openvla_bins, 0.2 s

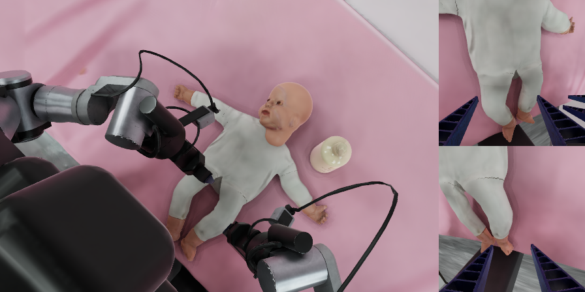R 35 216 1001, -30 -2 95, 65 72 23, 58. L -46 53 1026, 42 38 82, 63 54 -57, 90. Camera 1136, 0 -18 -98

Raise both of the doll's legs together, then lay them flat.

108 129 135 122 116 135 143 101 154 133 107 101 111 222
